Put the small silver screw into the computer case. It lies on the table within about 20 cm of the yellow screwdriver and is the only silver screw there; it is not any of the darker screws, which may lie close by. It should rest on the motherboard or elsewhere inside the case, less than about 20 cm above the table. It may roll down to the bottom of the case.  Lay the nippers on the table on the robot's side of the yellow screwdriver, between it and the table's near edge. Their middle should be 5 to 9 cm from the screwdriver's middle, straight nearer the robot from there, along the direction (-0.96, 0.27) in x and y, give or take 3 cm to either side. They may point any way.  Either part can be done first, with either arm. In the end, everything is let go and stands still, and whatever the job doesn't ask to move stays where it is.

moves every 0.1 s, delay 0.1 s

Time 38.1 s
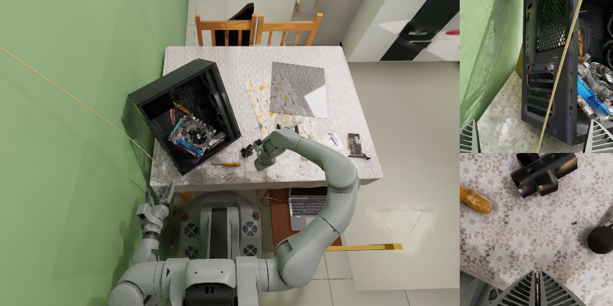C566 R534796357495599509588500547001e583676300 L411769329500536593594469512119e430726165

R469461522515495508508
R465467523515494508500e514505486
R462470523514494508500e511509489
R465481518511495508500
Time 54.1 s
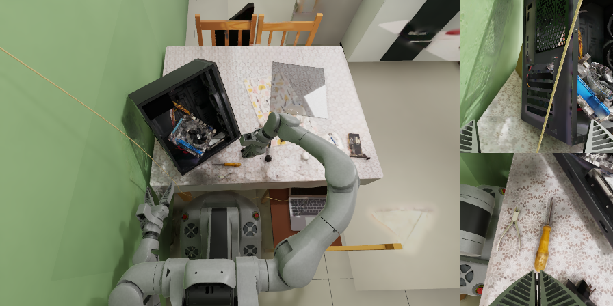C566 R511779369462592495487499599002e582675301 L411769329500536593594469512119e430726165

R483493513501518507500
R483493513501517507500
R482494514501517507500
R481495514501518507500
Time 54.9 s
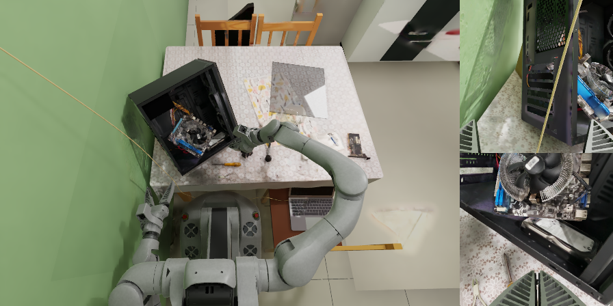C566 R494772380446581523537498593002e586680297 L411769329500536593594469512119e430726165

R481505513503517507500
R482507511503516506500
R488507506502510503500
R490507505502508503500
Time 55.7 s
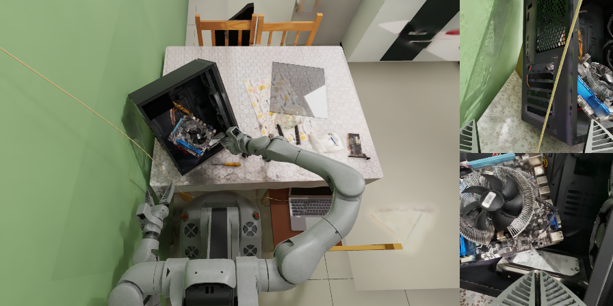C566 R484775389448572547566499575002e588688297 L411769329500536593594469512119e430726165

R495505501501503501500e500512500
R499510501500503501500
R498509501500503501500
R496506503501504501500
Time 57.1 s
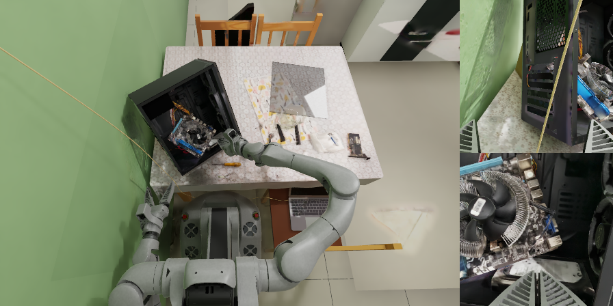C566 R480778391451568554573499568002e586693298 L411769329500536593594469512119e430726165

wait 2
R493506504
R489510507
R491509505
R493508504
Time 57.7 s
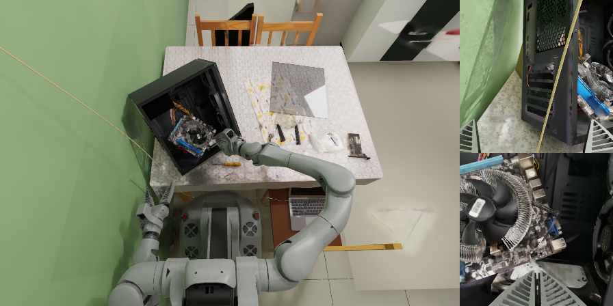C566 R478780392451568554573499568002e584695300 L411769329500536593594469512119e430726165

R494508505
R494508504
R495506503
R496505503
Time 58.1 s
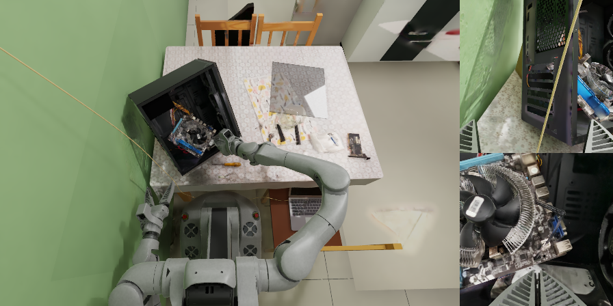C566 R475783394451568554573499568002e582696302 L411769329500536593594469512119e430726165

R497504503
R497504503
R498503503
R498503503
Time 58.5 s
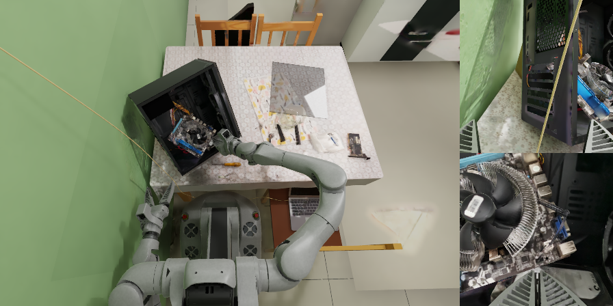C566 R473784395451568554573499568002e580697303 L411769329500536593594469512119e430726165

R498503503
R499502502500500500514
R500500501500500500514
R501500501500500500509
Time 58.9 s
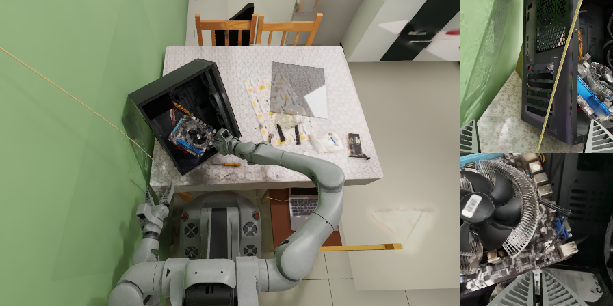C566 R473785395451568554573499568010e579697304 L411769329500536593594469512119e430726165

R501500500
hold
hold
hold
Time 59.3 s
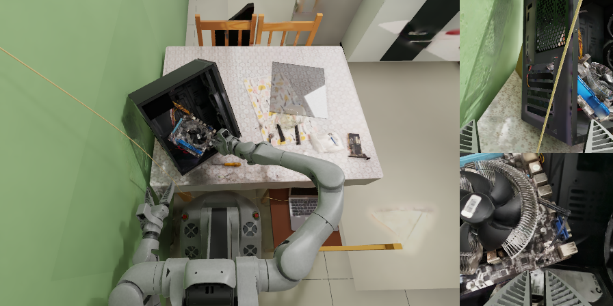C566 R473785395451568554573499568014e579697304 L411769329500536593594469512119e430726165

hold
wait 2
R505491495
R509482490
R518468484
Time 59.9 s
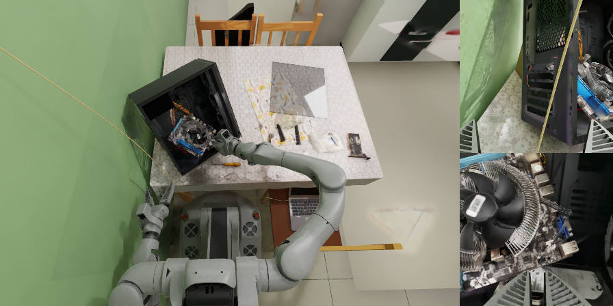C566 R473783393450568553573499569014e581696302 L411769329500536593594469512119e430726165

R524458479
R527453477501501500540
R527453478501501500540e526490470
R526457479500501500529e522494472
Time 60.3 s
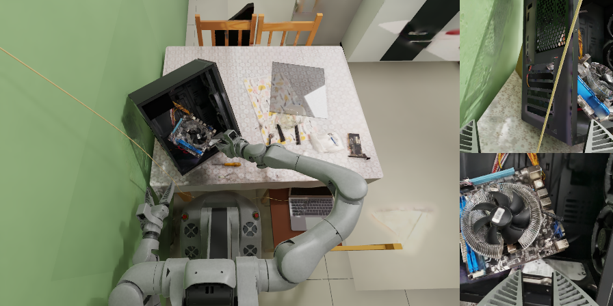C566 R481768384450568553572499569041e590690294 L411769329500536593594469512119e430726165

R525464479500501499510
R515478489500501499505
R506489499
R502497501
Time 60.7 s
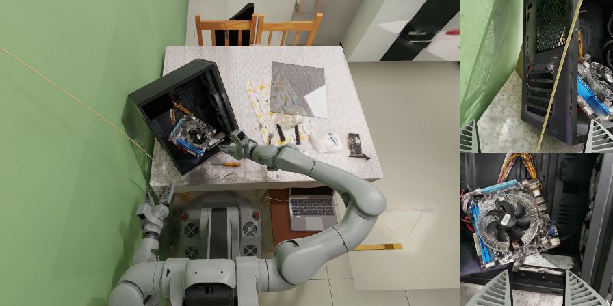C566 R488757378451569553573499568059e596688286 L411769329500536593594469512119e430726165

R501498501
R501498501
hold
hold
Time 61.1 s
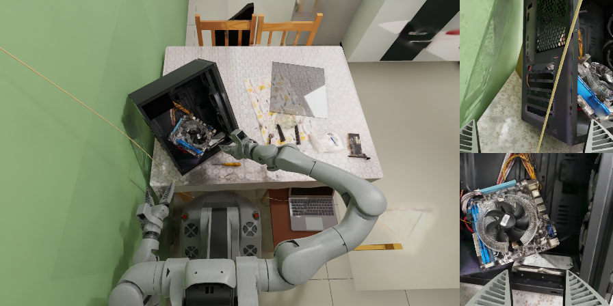C566 R489756378451569554573499568059e596688286 L411769329500536593594469512119e430726165

hold
hold
hold
hold
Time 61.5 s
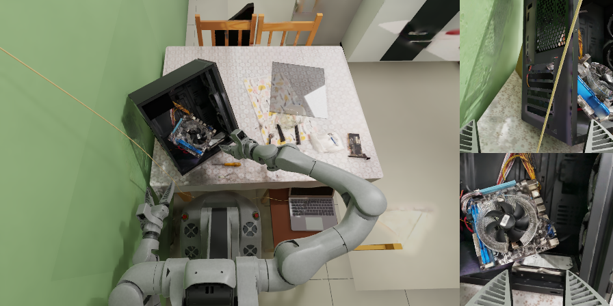C566 R489756378451569554573499568059e596688286 L411769329500536593594469512119e430726165

hold
hold
hold
hold
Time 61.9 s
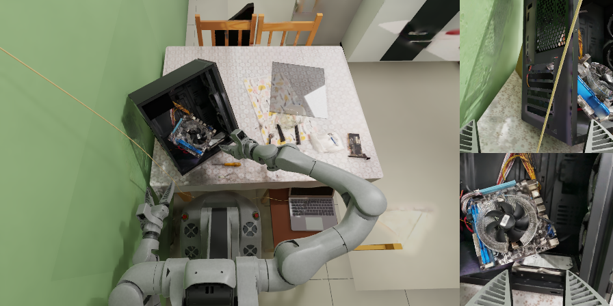C566 R489756378451569554573499568059e596688286 L411769329500536593594469512119e430726165

hold
hold
hold
hold
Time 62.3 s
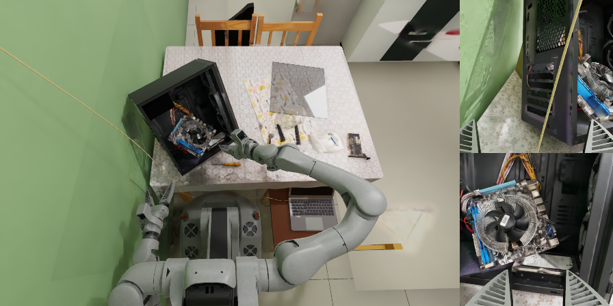C566 R489756378451569554573499568059e596688286 L411769329500536593594469512119e430726165

done
